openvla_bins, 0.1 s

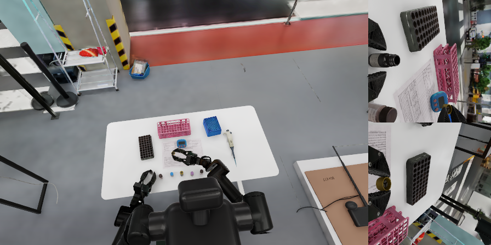R -70 209 1385, -84 -17 52, 26 -96 10, 22. L -223 340 1394, 26 -61 75, 96 21 -17, 35. Camera 1366, -3 -54 -84

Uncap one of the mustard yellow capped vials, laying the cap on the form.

127 129 134 118 130 134 23 127 131 124 128 128 128 96
